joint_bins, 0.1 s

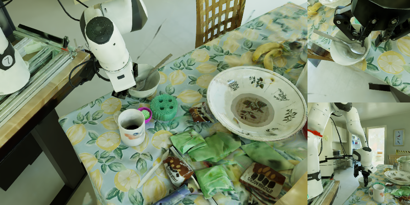R joints 20 23 6 -145 75 165 -48, 377 177 55, -1 31 -95, -1 -95 -31, 36. Camera 729 -345 749, -28 57 -77, 90 44 0

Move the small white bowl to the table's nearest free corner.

128 128 128 128 128 128 128 0
